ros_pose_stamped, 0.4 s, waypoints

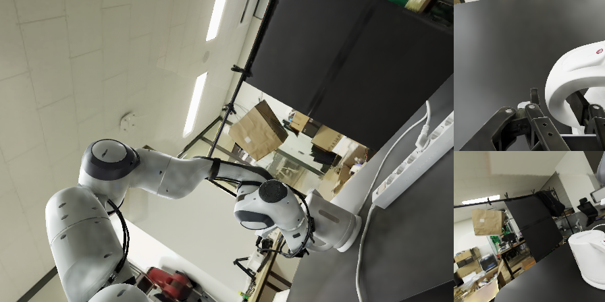R 510 223 108, 29 76 -58, 93 -37 -1, 41. Camera -61 -564 337, 69 71 17, 46 -24 -85
pose: {position: {x: 0.5103, y: 0.2229, z: 0.1085}, orientation: {x: -0.735, y: -0.499, z: -0.378, w: 0.262}}
gripper: {position: 0.0406}

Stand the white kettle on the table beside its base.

pose: {position: {x: 0.5100, y: 0.2216, z: 0.1116}, orientation: {x: -0.735, y: -0.499, z: -0.379, w: 0.261}}
gripper: {position: 0.0400}
